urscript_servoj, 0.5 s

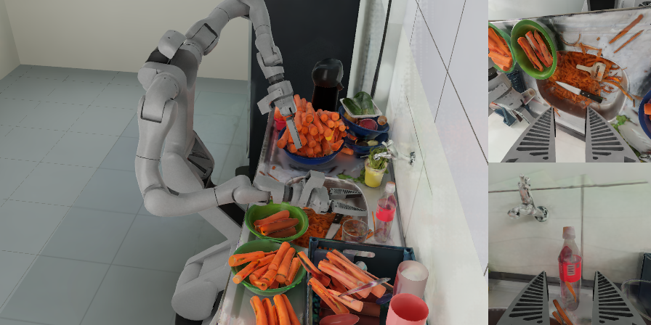R joints -92 -30 -8 -117 29 -22 -10, 419 -199 271, 97 18 -18, 19 -98 1, 85. L joints -53 67 144 -148 21 2 -41, 183 45 328, 42 -40 -81, -1 89 -45, 56. Base. Camera 287 -1573 1344, -16 81 -56, 98 19 0
servoj([-1.6101, -0.5155, -0.1460, -2.0403, 0.5144, -0.3799, -0.1675]) # right
rq_move(74) # right
servoj([-0.9192, 1.1637, 2.5184, -2.5821, 0.3685, 0.0421, -0.7205]) # left
rq_move(137) # left
set_base([0.000, 0.000, 0.0000])

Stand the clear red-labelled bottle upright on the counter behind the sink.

servoj([-1.6216, -0.5155, -0.1425, -2.0495, 0.5144, -0.3813, -0.1663]) # right
rq_move(73) # right
rq_move(135) # left
set_base([0.000, 0.000, -0.0001])
